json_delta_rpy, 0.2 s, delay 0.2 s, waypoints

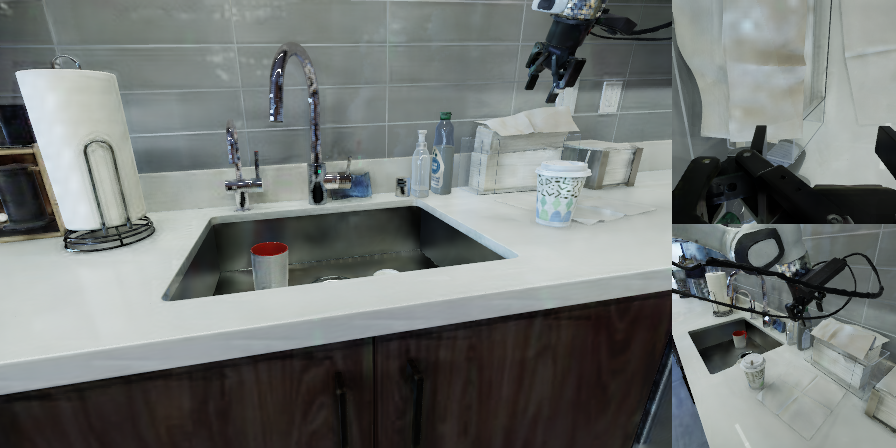R 651 -306 258, 40 -13 -91, -86 30 -42, 81. Camera 123 531 231, 85 -43 -32, -46 -89 -4

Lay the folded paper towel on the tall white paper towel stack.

{"done": true}
